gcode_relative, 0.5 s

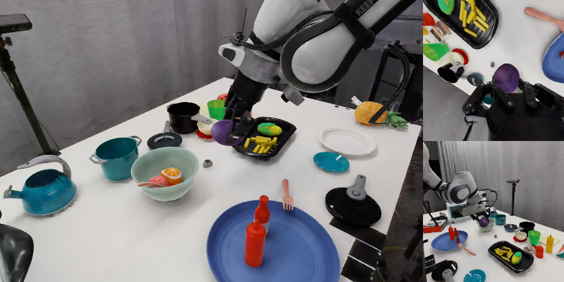R 658 135 151, 34 11 -93, -73 65 -19, 61. Camera 311 588 487, 56 -63 -53, -76 -65 -3

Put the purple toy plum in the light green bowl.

G91 G1 X34.9 Y41.5 Z-6.3 A-0.8 B-2.2 C3.3 S21.1
